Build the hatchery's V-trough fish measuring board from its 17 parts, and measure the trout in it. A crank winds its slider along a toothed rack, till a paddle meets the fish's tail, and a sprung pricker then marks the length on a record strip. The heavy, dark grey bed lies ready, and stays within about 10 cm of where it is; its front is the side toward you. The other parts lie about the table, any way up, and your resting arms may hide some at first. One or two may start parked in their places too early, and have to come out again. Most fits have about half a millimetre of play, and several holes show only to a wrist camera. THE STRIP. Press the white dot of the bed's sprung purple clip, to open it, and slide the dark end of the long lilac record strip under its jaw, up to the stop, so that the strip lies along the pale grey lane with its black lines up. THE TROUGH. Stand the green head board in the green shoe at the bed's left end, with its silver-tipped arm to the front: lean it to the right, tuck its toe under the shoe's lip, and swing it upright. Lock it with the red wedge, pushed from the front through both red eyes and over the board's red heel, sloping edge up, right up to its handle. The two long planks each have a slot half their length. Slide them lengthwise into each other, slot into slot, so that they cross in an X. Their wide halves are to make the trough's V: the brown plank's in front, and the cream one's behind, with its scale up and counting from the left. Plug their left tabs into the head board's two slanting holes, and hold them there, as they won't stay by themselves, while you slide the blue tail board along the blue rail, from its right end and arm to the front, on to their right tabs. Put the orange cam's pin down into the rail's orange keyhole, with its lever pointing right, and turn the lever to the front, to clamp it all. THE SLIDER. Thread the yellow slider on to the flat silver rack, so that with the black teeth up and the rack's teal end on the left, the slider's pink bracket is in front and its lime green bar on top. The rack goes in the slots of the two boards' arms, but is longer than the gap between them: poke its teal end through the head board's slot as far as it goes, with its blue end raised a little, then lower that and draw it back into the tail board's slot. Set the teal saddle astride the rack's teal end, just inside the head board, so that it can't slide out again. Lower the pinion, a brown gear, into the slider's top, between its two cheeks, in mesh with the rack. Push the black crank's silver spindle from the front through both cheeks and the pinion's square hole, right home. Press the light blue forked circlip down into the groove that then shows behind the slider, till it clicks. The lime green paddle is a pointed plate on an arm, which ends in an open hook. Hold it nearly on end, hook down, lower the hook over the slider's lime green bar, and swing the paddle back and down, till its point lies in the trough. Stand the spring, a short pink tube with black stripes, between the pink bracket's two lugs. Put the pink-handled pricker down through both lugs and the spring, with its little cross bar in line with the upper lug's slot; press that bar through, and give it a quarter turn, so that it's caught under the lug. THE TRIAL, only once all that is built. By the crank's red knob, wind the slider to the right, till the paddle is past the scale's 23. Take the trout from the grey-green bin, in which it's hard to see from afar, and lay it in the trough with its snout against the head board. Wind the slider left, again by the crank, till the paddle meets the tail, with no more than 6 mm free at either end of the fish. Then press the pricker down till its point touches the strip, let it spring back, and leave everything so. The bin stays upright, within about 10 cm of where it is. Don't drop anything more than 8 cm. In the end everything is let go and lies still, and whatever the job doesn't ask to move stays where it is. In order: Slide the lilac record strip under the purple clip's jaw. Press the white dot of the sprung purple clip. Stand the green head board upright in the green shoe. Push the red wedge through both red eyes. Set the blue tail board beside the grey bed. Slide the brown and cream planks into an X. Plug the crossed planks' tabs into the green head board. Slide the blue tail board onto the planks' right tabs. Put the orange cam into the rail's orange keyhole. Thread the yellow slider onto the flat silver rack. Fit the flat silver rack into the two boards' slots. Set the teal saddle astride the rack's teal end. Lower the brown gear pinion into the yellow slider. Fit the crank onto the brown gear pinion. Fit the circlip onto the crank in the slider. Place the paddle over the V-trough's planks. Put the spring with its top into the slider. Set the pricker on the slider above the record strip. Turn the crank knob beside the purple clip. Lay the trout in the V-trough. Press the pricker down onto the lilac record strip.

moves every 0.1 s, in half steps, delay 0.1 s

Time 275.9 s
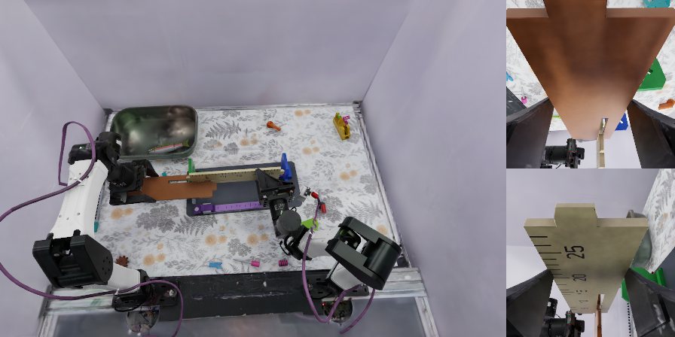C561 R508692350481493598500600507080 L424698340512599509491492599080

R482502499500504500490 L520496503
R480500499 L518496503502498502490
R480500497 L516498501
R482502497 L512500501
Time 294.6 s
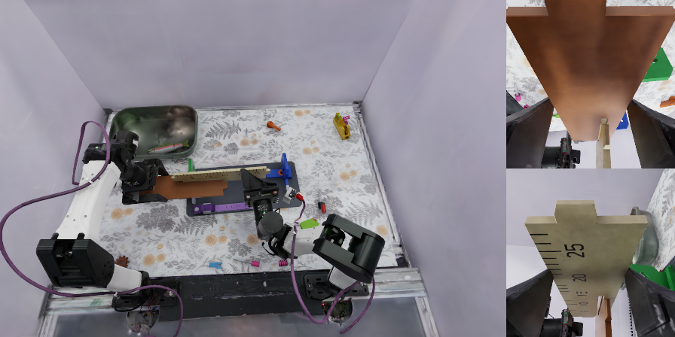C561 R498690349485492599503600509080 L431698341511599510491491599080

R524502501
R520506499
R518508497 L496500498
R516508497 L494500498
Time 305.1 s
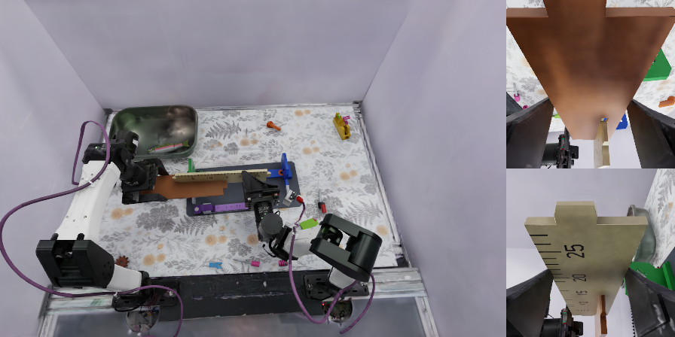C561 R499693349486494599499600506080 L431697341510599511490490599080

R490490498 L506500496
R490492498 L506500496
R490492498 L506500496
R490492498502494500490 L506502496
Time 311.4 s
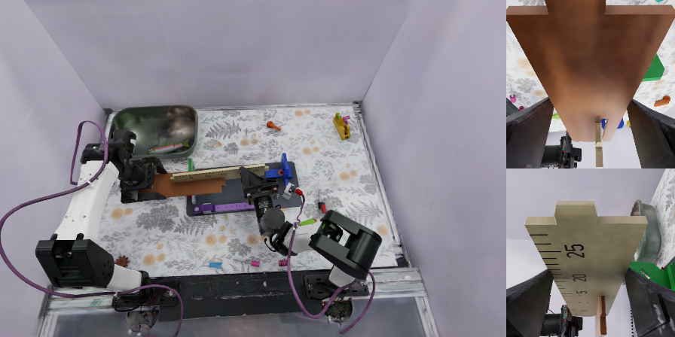C561 R497691352479491597501600510080 L430697342510599512489489599080

R516506505498508504490 L508502492
R520504507498510504490
R520504509498512504490 L496502500
R520504509498512504490 L496502500
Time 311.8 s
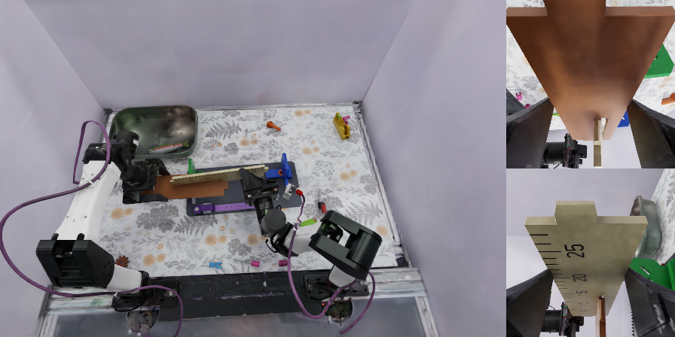C561 R497691351477490597500600510080 L432697341512599511492490599080

R518504509498512502490 L494502502
R516502509498510502490 L494502502
R516502509498510502490 L494502502
R514502509500508502490 L494502502
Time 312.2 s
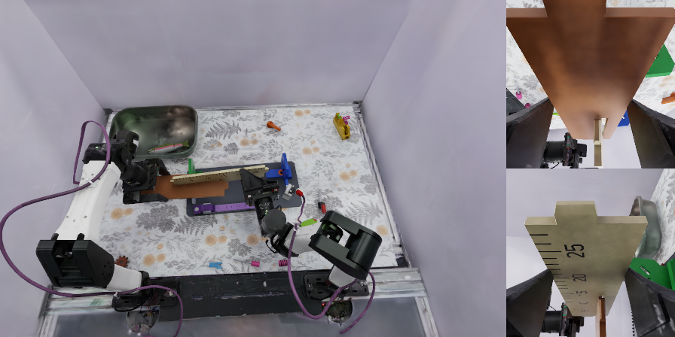C561 R497691351478491597500600510080 L432697341512599511492490599080

R512502507500506502490 L494502502
R510502506500506502490 L494502502
R510502504 L494502502
R510502504 L492504500
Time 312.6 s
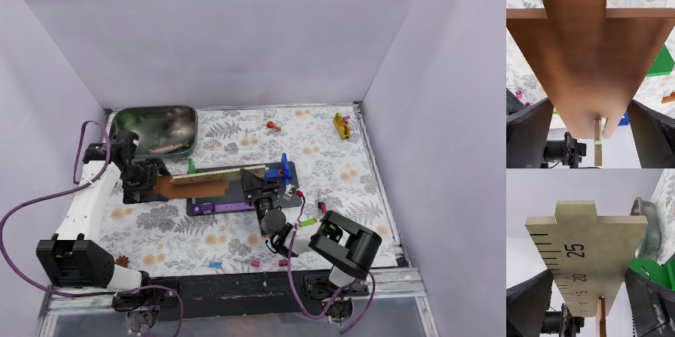C561 R497691351478491597499600509080 L433697341513599511492490599080

R508502504 L492504500
R508500504 L494504500
R506500504 L494502498
R506498502 L494502498
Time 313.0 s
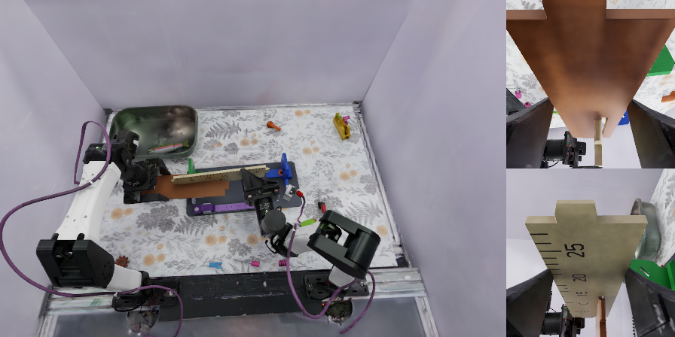C561 R498692351479491597499600509080 L433697341513598511492490599080

R506498502 L494502498
R506498502 L494502498
R506498502 L494502498
R506498502 L494500498
R506498502 L494500500
R504498502 L494500500
R504498502 L494500500
R504498502 L494500500
L494500500
L494500500
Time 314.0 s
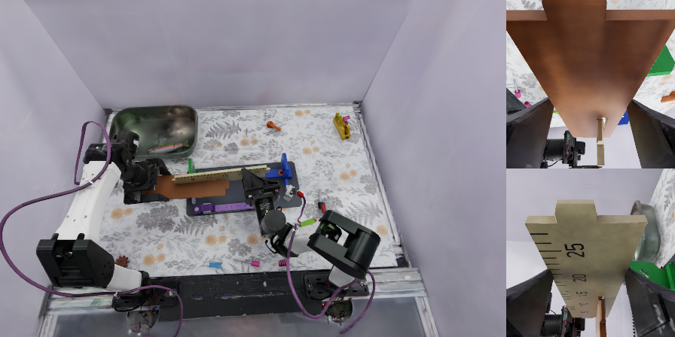C561 R498692351481491598499600509080 L433697341514598511492490599080

L496500500
L496500498
L496500498
R496498500 L496500498
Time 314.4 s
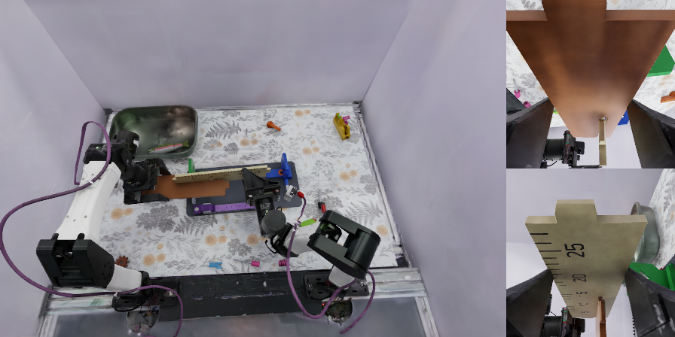C561 R499692351482491598499600509080 L433697341514598511491490599080

R496498500
R494496498
R492498498
R498498494500500500490
R504500492500504500490
R506500492
R511502488498508500490
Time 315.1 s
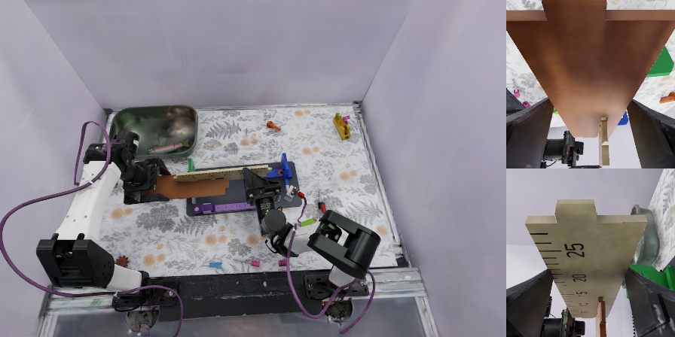C561 R500692351483491598499600509080 L433697341513599511491490599080

R511502484498508500490
R503502482 L500498506
R495500482 L501498512
R487498481500492498490 L501498514
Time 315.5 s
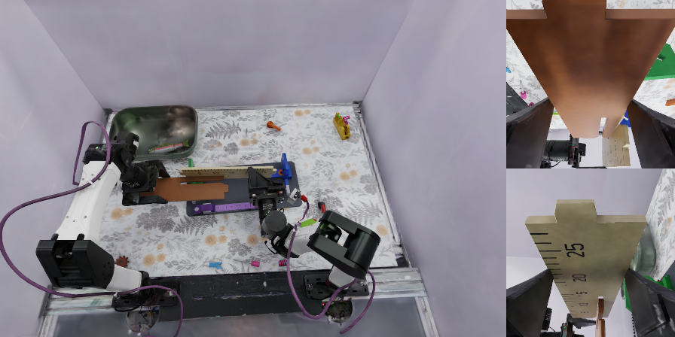C561 R504693352491492599498600508080 L432698339512599508493493599080

R483496483500490496490 L503498514
R481496483500490496490 L503498514
R481496481500490496490 L501498514
R479498483500490496490 L501498512
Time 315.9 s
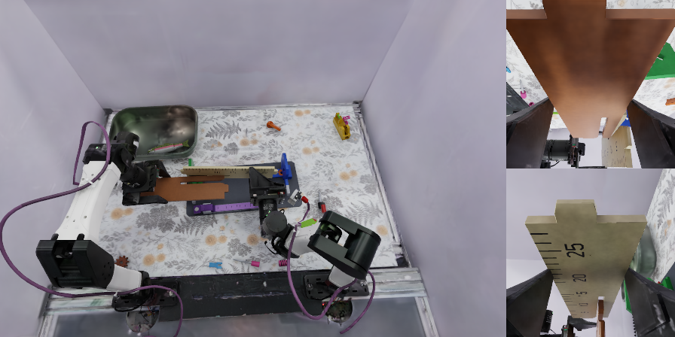C561 R504692352493492599498600508080 L432697339513599508493492599080

R481500485500490496490 L500500510
R480502489500488496490 L500500510
R480504491500488496490 L500500510
R480504491500490496490 L500500510
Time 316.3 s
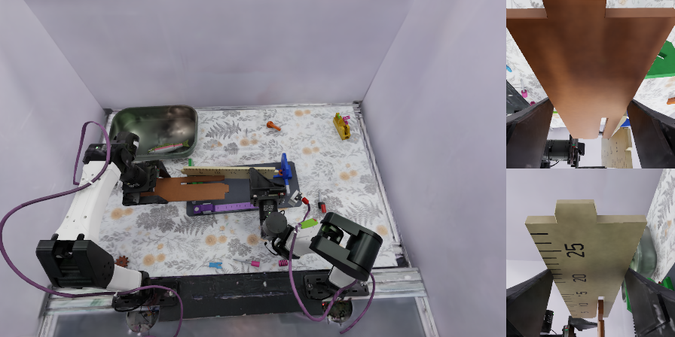C561 R505692351494492599498600508080 L433697339513599508494493600080

R480504491500490496490 L499500512
R482502493500490496490 L499500512
R484502493500490498490 L499498512
R490502498500494500490 L502498508
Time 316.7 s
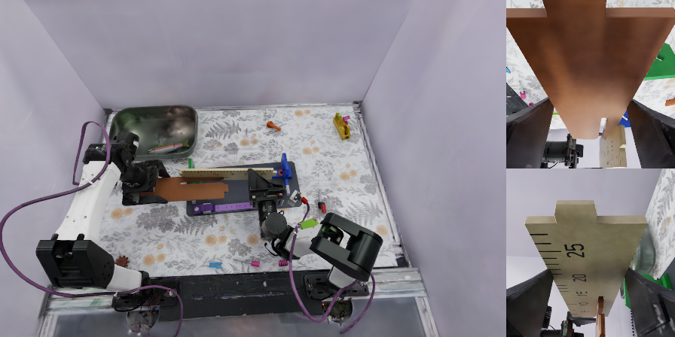C561 R502692350489492599500600508080 L432698340512599510492491599080

R508504506 L504500496
R516504511500508502490 L504500492
R516504511500508502490 L504500492
R514504509500508502490 L504500492
R512504507500506502490 L504500492
R512502507500506502490 L502500492
R512504507500506502490 L502500492
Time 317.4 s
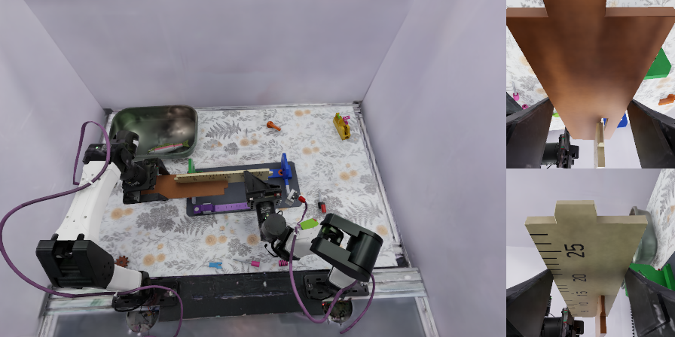C561 R500692349485492599500600508080 L432697341512599511491490599080

R510502506500506502490 L502500492
R510502506498506502490 L500500494
R510502506 L502500496
R508500506 L502500496
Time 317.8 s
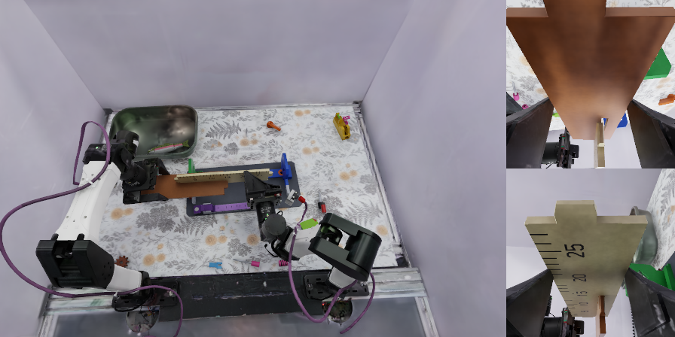C561 R500692349485491598499600509080 L432697341512599511491490599080

R508500504 L502500496
R508500504 L502500496
R508500504 L502500496
R508500504 L502500496
R508500504 L502500496
R506498504 L502500496
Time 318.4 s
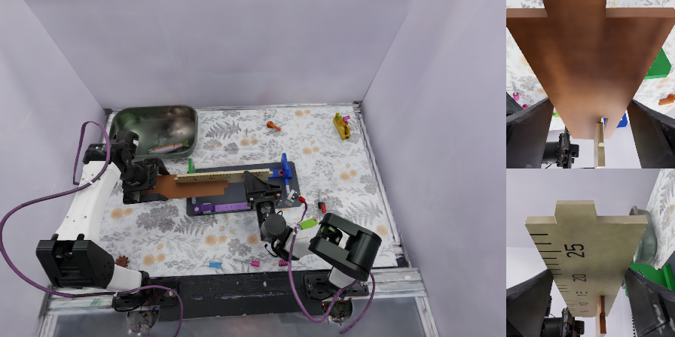C561 R500693349485492599499600508080 L432697341512599511491490599080

R506498504 L502500496
R506496502 L502500496
R506496502 L502500496
R504496500
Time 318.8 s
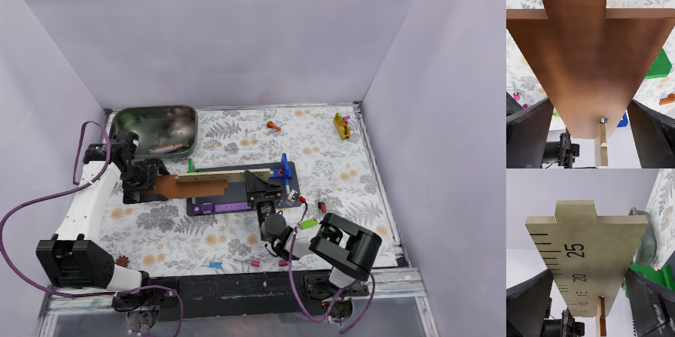C561 R501693349486492599498600507080 L432697341512599511491490599080

R498498498
R496498498
R494500498
R496498498
R496500498
R494498498502500496490
R490496498 L496502498
R488498499 L496502498
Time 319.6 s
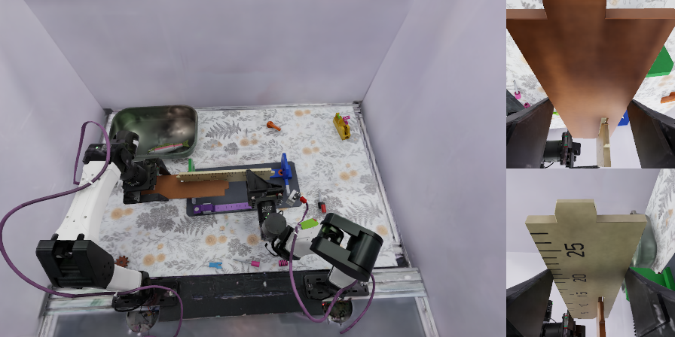C561 R502692350488492599498600507080 L432697341513599511492490599080

R484498499504500496490
R478500501
R472500499
R464502496502492500490 L500500508
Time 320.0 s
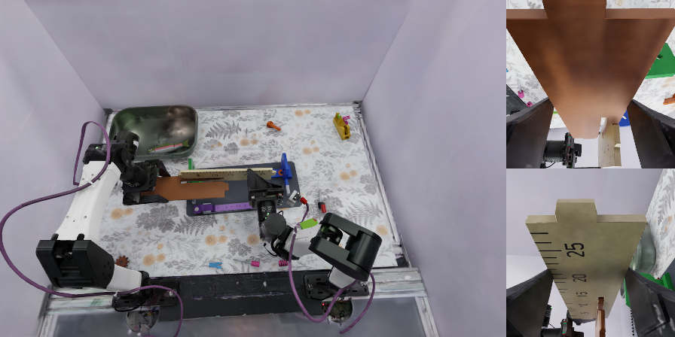C561 R503692350492492599500600509080 L432697340513599509492492599080

R460502494502490498490 L500498510
R460502492502488498490 L500498510
R460502490502486498490 L500498510
R464502490502486498490 L500498510
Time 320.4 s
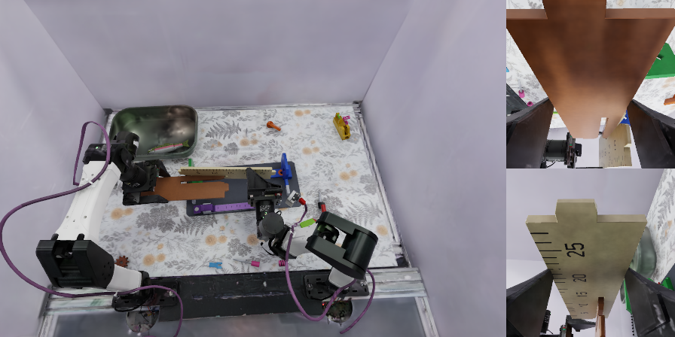C561 R503692351495491600500600509080 L432697340513599509492492599080

R464502490502484498490 L500498510
R464502490502484498490 L500500508
R464502490502484498490 L500500506
R466502490500486498490 L500500506
R470502491500486498490 L500500504
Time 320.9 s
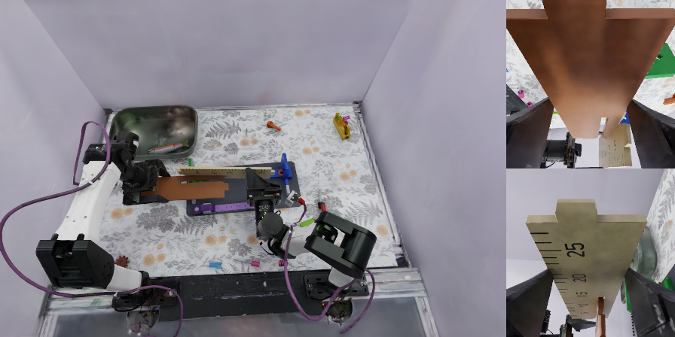C561 R501692351494491599500600509080 L432697340513599509492492599080

R478502491500488498490
R484504495500492500490
R488504497500494500490
R488504497500494500490
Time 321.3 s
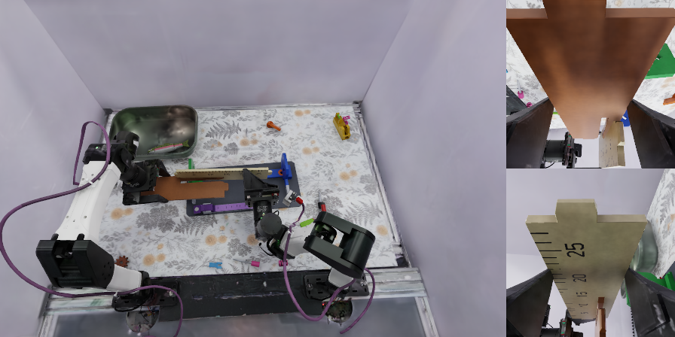C561 R500692350492491599500600509080 L432697340512599510492491599080

R490500496500494500490
R492500496
R492500496
R492500496
R492500496
R492500496
R492500496
R492500498
R494500498
R494500498
R494500496
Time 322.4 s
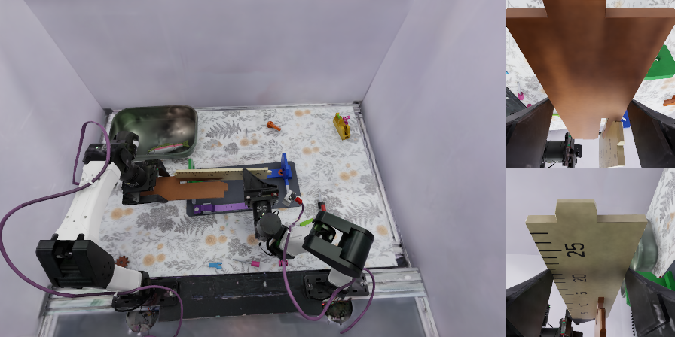C561 R499692350491491599500600509080 L432698340512599510492491599080

R494500496
R494500496
R494500496
R494500498
R496500498
R496500498
R496500498
R496500498
R496500498
R496500498
R496500498
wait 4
R504498500
R510498502
R510498502
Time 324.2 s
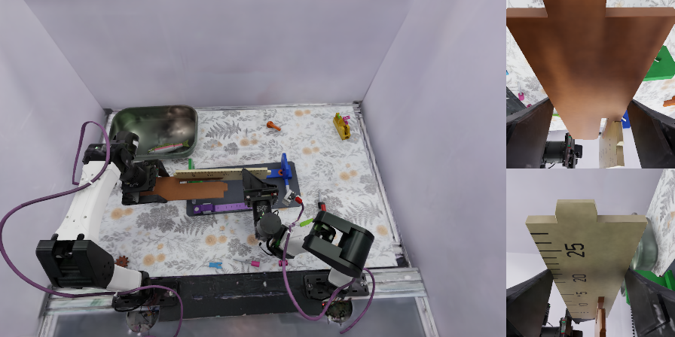C561 R499692350490491599500600509080 L432698340511599509492491599080

R516500501
R524500499 L502498502
R530500499 L502498502
R530500501
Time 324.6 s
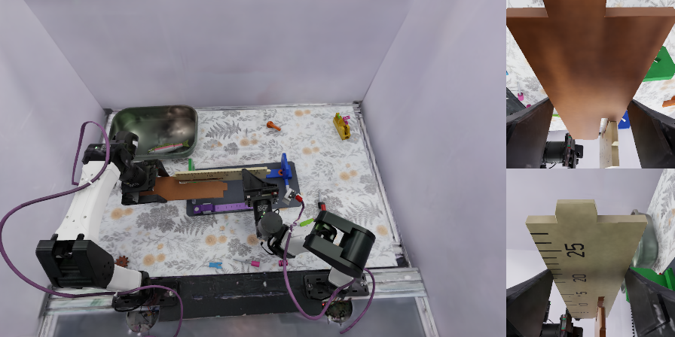C561 R499692350487491599500600509080 L431698340511599510492491599080

R530500505500508500490
R536502512498516502490 L500500496
R540502512498518502490
R540502512498518502490
